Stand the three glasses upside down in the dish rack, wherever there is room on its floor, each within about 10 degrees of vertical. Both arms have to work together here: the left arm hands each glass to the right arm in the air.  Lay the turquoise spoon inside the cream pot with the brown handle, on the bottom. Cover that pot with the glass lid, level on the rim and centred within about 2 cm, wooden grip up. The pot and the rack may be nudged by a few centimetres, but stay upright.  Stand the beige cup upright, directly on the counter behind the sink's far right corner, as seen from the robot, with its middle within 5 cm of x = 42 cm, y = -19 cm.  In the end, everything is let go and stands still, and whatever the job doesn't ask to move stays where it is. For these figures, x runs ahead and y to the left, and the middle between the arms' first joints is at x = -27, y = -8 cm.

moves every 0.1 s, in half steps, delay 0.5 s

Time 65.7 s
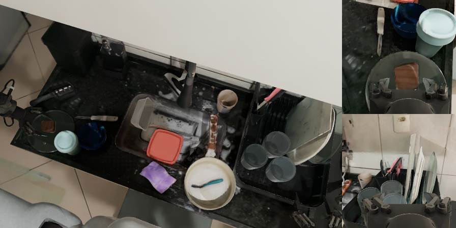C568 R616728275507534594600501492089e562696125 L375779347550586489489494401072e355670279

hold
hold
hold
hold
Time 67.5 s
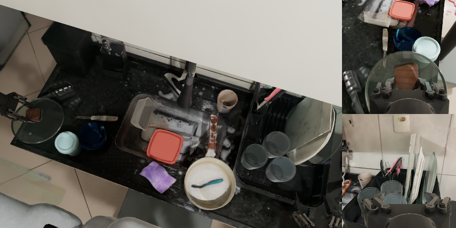C568 R616728275507534594600501492089e562696125 L374747348550586489490494401049e360653274

L636498463499488498490
L638496464499490498490
L639494466502490499490
L639494466502490499490e505490483
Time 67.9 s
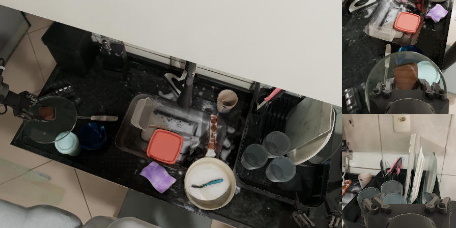C568 R616728275507534594600501492089e562696125 L394739345550586495498496400049e365640267

L637494460502492499490e497500491
L637494460503492497490
L633496455503492497490
L629502450502494499490
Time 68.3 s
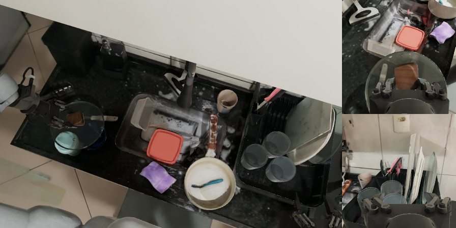C568 R616728275507534594600501492089e562696125 L421739339551586501509496400049e371631262

L629504444500494500490
L626506443500494500490e530492547
L624508437502496499490e543486552
L623508435502498499490
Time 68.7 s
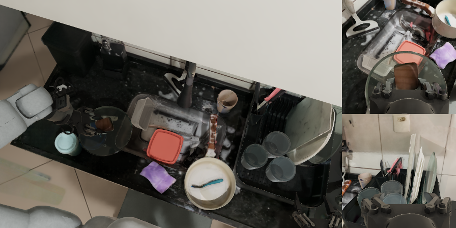C568 R616728275507534594600501492089e562696125 L448739333551585508518498402049e373630262

L619512430500500500490
L619512430500498500490
L618514427502498499490
L617514425502500499490
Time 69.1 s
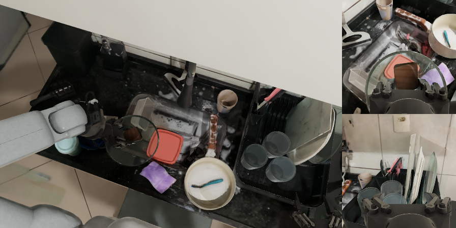C568 R616728275507534594600501492089e562696125 L474740323551585513526499404049e379627269

L617514423502500499490
L618512427502498499490e621504551
L617510431e611522559
L619506430500500496490
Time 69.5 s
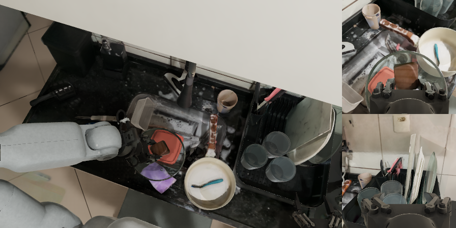C568 R616728275507534594600501492089e562696125 L498742310550585515531499405048e397620280

L591500452
L562498471501500497490e544534544
L531496493e510534545
L518494491
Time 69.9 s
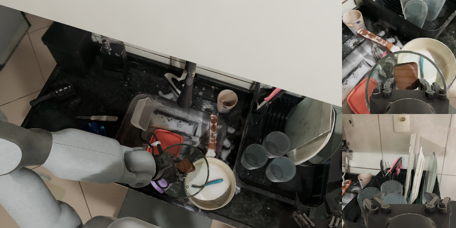C568 R616728275507534594600501492089e562696125 L520747295548586518534501406048e423617288

L510492503
L510494503
L510492503
L507494502
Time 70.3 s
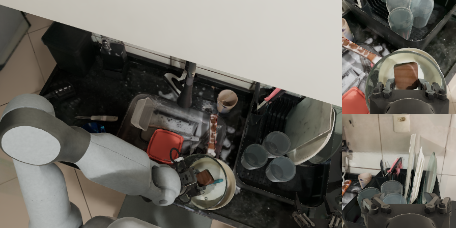C568 R616728275507534594600501492089e562696125 L534748287548585519534501406048e438621295

L503496501
hold
hold
hold
